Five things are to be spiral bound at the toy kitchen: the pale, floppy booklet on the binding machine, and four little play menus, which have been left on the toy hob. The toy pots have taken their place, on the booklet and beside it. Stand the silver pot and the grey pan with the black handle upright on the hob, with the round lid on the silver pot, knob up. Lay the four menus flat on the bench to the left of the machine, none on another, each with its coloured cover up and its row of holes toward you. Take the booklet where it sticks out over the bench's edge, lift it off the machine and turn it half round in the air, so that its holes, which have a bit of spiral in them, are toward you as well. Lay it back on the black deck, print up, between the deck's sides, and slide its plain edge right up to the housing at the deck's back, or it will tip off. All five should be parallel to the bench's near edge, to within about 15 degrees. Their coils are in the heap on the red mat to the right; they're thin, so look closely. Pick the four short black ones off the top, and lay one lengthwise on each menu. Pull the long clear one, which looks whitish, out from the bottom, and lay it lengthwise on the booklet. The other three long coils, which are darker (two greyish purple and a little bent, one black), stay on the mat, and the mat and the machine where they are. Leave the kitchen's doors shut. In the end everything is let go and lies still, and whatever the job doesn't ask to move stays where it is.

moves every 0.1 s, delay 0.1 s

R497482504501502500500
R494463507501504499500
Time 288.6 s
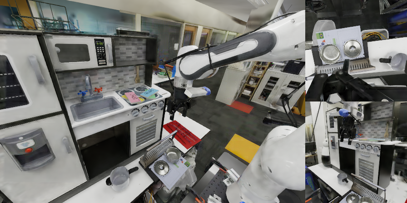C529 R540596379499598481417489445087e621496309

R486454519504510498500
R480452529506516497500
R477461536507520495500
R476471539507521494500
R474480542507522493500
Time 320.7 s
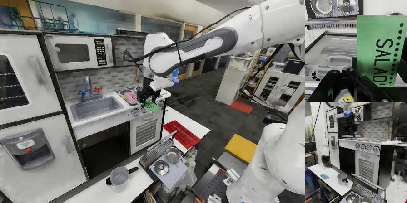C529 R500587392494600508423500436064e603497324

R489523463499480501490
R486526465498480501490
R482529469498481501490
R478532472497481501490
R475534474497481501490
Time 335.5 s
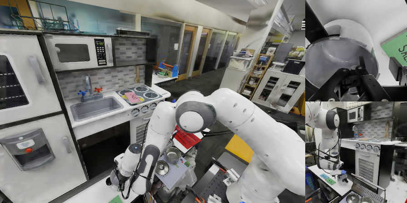C529 R462709353471596498505499400044e541557345

R492503500501497502500
R493502500501497502500
R493502500501497502500
R495502500500497502500
R496502500
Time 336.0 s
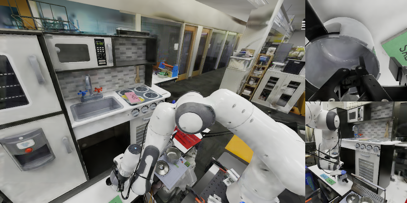C529 R461709353471596498507500400044e541558345

R498501501
hold
hold
hold
hold
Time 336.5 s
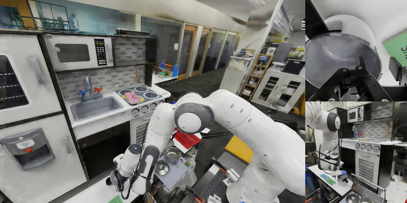C529 R460710354469595497509500400044e541560347

hold
hold
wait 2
R501500500500500500460
R501500500500500500460
R501500500500500500460
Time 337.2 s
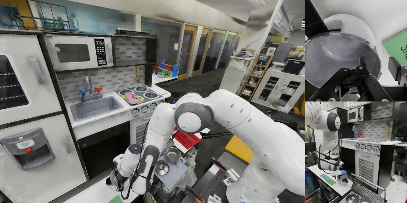C529 R460710353469595497509499400042e541560347

R501500500500500500467
R501500500500500500476
R501500500500500500486
R501500500500500500495
R501500500500500500495
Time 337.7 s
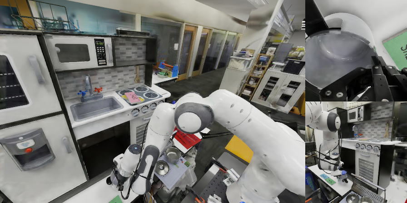C529 R460710353469595497509500400005e541559347

R501500500500500500495
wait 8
R501481499
R502461499500501499495
R505437498500502499495
R508418498500504499495
R515408498500506498495
R518429497499506496495
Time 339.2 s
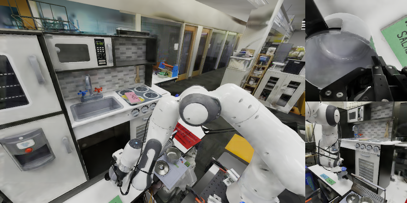C529 R459697354467594498509501400005e544549346

R522430497499508496495
R525429500498510496495
R528422502498511496495
R531415506498512497495
R527434504498510497495
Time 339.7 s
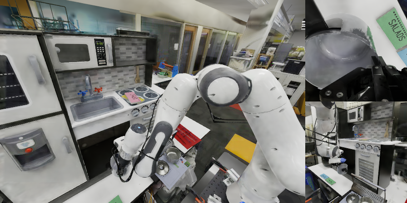C529 R463672355467595500502501400005e555528342

R530434505498511497495
R532432505498512497495
R534425508498513498495
R537417509498514498495
R530436505498511499495
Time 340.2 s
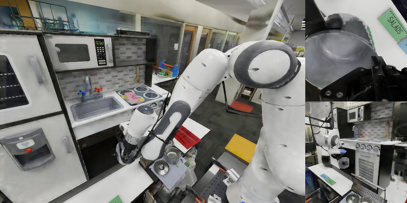C529 R470651359469595503494501400005e569513337

R531435504498511499495
R532434504497512499495
R534427508497514499495
R535419512498515500495
R536416514498515500495
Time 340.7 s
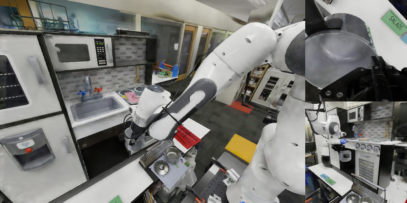C529 R481626366470595507481502402005e590501327

R536416516498515500495
R535418517497515500495
R533420520497514501495
R530421522497514501495
R524423527497514502495
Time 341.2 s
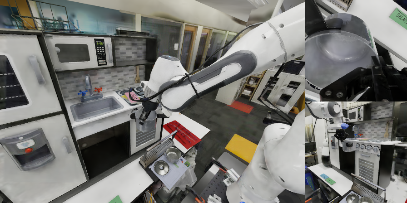C529 R493601375473595512469503405005e609496317

R519425531496514501495
R512435537497513501495
R506444541497511501495
R500457542497510501495
R496467542497508500495
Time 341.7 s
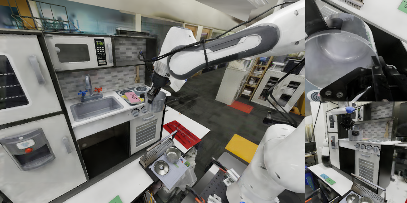C529 R503576390473595516454502411005e617496312

R491475543498507499495
R488479545498506499495
R486482546498506499495
R485483548498505499495
R485484548498505499495
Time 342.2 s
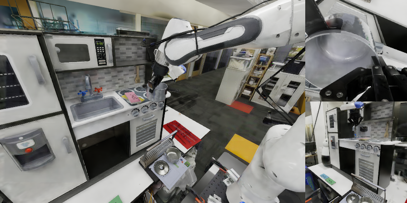C529 R503569407473595518447501415005e612496318

R484485549498504499495
R484486548498504499495
R484488548498503499495
R483491547498503499495
R482495546498503500495
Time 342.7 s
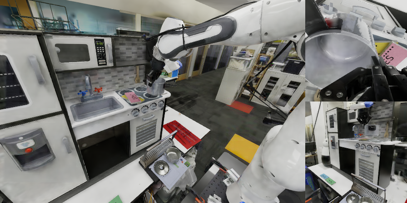C529 R502567424475595520442501419005e604497327

R481499546498503500495
R479507540
R478511532
R479509521
R480508514
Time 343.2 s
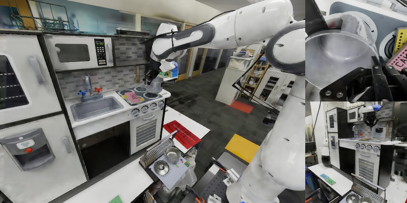C529 R499572441477595520438502421005e595501338

R481506509
R482504507
R483503506
R484501505
R485498504
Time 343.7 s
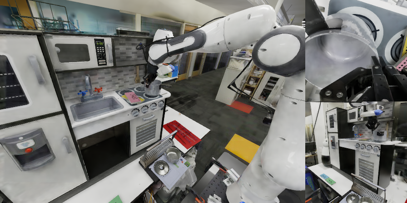C529 R497579444478596519438502421005e591503342

R485498503
R485498503
R485500503
R485502503
R486502502
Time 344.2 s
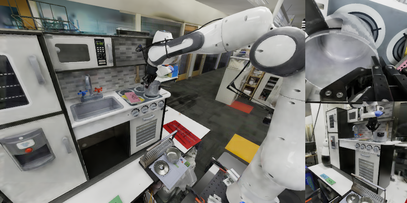C529 R496580445478595520438502421005e590504343

R486502501
R487502501
R487502501
R487502500
R488502500
R488502499
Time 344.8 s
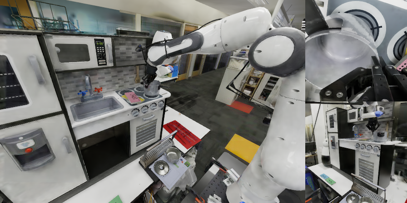C529 R496580446477595520439502421005e590504344

R491502499
R493502498
R494502497
R495502497
R496502496
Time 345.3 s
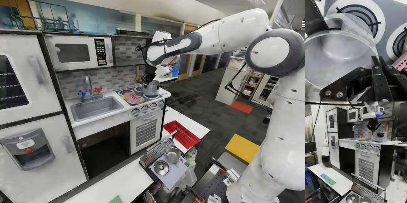C529 R494580447476595520439501421005e589505345

R496502496
R496502496
R496502496499501500540
R496502496499501500540
R497501496499501500540
R498497497499501500540
R498474496500503501540
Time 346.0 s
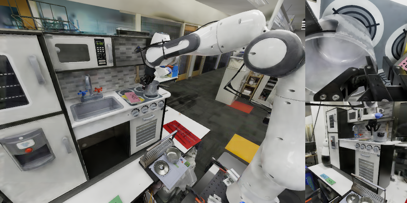C529 R493582446476595519439500421027e588505345

R497455495500504500540
R491456482498511499540
R487463470496517497537
R483481462496522495529
R482494462496524493520
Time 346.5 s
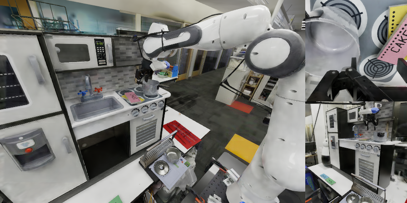C529 R488572443475595518434497425067e587505344

R483505466497524493511
R485510475498523493500
R490511485499519494500
R494513494500514494500
R498513501501511495500
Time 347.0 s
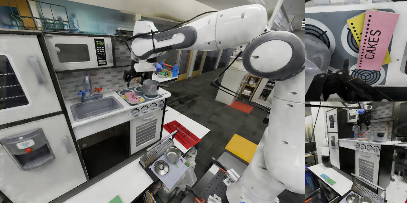C529 R478573428484597517417496445087e582506341

R500512504501508495500
R502510504501507496500
R502508504501506496500
R503506504502505496500
R502504504502505496500
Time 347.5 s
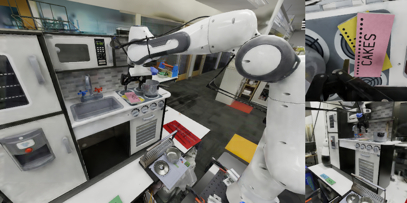C529 R474579427487598516412496452087e579509343

R502504504502505497500
R502504503502505497500
R504502504502504497500
R505500505503503497500
R506497505503503497500
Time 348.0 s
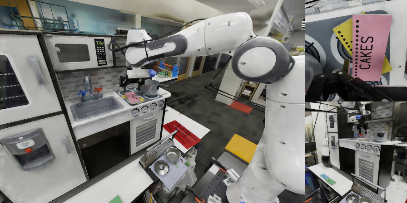C529 R473582426488598516411497455087e577510344

R506496505503502497500
R506496505503502497500
R506497505503502497500
R505498503502502498500
R504498501
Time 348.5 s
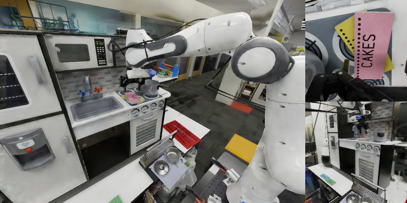C529 R473582427490598518410499456087e577510344

R503499500
R502499499
hold
hold
hold
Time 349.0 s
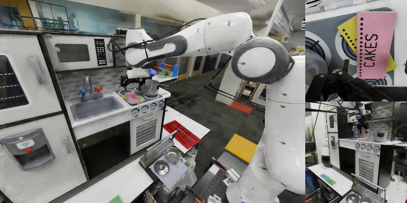C529 R474581428491598519410500457087e577510344

R500509500
R500517500
R500523501
R499525501
R498522502
R498518503
R498515503
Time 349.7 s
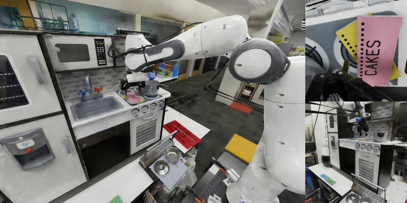C529 R474587428493598518410501457087e576511345

R498514503
R498513503
R499514503
R499512503
R499509503
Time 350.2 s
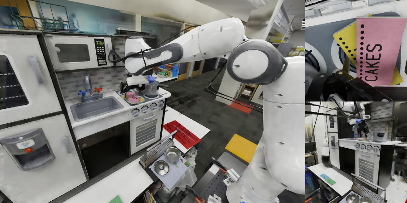C529 R474591428493598517410501457087e575512345

R499506503
R499504503
R500504502
R500504502
R501503502
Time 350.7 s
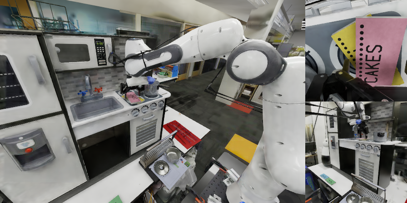C529 R474592428492598518410501457087e575512345

R502502501
R502500500
R502498499
R502497499
R502497499
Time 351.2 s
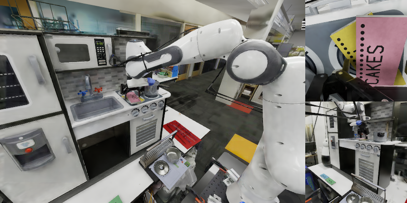C529 R473594429491598519410500457087e575512345

R502498499
hold
hold
hold
hold
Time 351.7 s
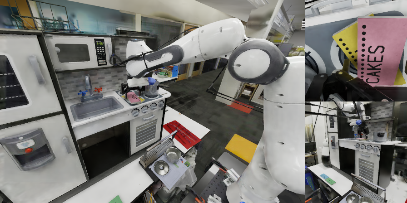C529 R474593428491598519410500457087e575511345

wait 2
R499500500500500499460
R499500500500500499460
R499500500500500500460
R499500500500500500460
R499500500500500500460
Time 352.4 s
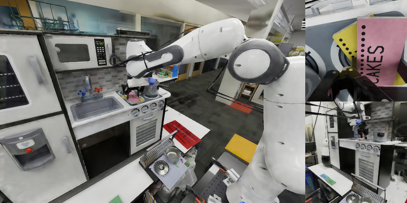C529 R474593428491598519410500457065e575511345

R499500500500500500460
R499500500500500500460
R499500500500500500460
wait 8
R501482496500502500490
R502464491
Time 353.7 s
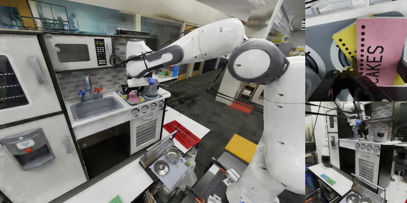C529 R474593428491598519410500457064e575511345

R507459479500506499490
R512461468501508499490
R516473458501511499490
R519485451501512499490
R523495448500512498490
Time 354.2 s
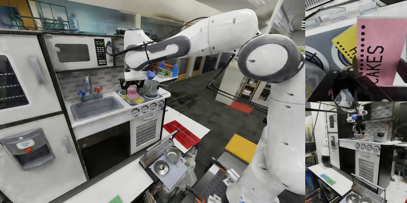C529 R474582422492598520407500463064e578508341

R526500448500512498490
R527502449500512498490
R528504450500513499490
R528505450500513499490
R527507451500513499490
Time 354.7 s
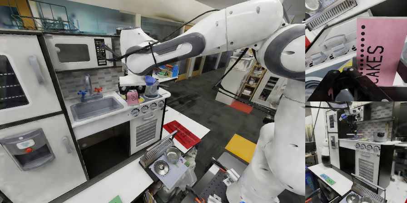C529 R478582402497598522402501480064e586503332

R527508451501513499490
R525512452501513499490
R525515453500513499490
R521522458500513499490
R519527462500513500490
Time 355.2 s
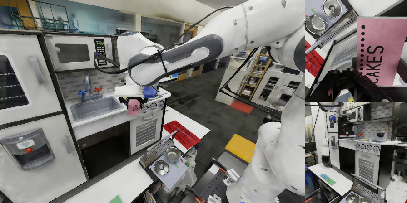C529 R483587384502597522400503497064e591500326

R512534470500513500490
R506539476500512501490
R499543484499512501490
R494546489499511501490
R489548493499511501490
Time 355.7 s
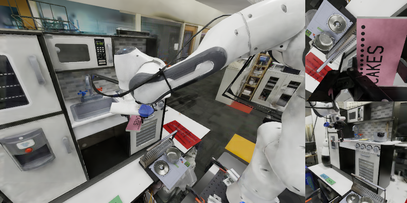C529 R486600373507598521401504513064e591500325

R487549495499510501490
R486549496499510501490
R485549497500510501490
R484548498500509501490
R483547499500509501490
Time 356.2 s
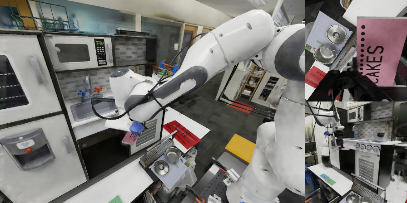C529 R483618371510598519404504526064e581504328

R481547500500509501490
R480546501500510501490
R480547502501510501490
R480547503501510501490
R480548504501510501490
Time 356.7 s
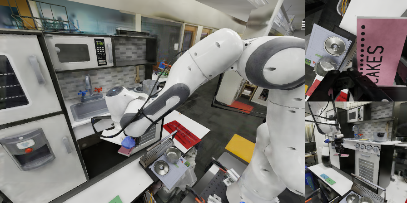C529 R478636369512598516408505538064e570511332

R480547504501509501490
R480547504501509501490
R481548504502509501490
R481548504502510502490
R481549504502510502490
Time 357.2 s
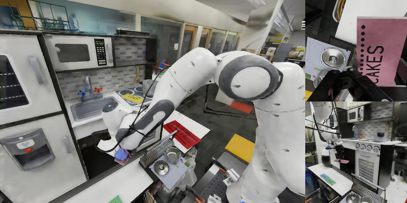C529 R474654369513598515413504549064e559520335

R481549504502510502490
R481548504502510501490
R481548504502510501490
R480549504501510502490
R480548504501510502490
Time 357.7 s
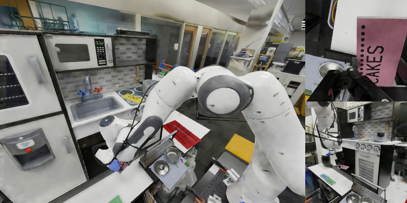C529 R470672368515598515419503559064e549533336

R481549504501510502490
R481548504501510502490
R481549503501510502490
R481550503501509502490
R481549504501509502490
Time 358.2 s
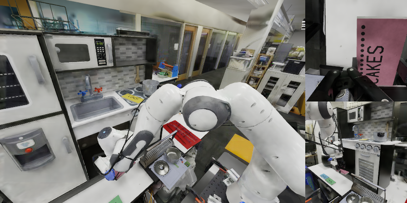C529 R466687369516598515425502567064e542545337

R481548504501508502490
R481548504501508502490
R483548504501507502490
R486547504501506501490
R488534504501504501490
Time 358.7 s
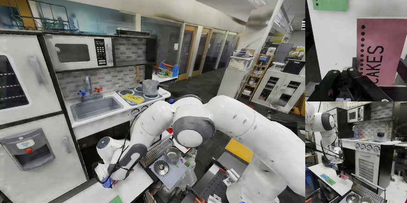C529 R463705369517598513432501573064e537562337

R492531503
R494527502
R496525502
R497523502
R496520502
